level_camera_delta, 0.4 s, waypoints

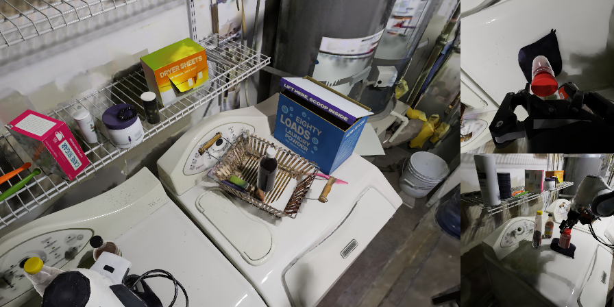R -281 788 202, -12 97 21, -89 -1 -46, 88. Camera 908, 0 75 66, 100 0 0

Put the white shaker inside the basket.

R504447504501498501500
